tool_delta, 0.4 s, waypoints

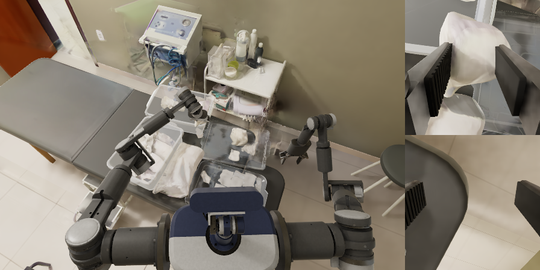R 444 1160 598, -1 100 -4, 100 2 1, 75. L -26 1052 809, 6 87 48, 99 0 -11, 34. Camera 1276, -1 83 56, 100 2 0

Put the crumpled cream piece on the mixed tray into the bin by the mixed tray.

R500500500 L565444547502507511497
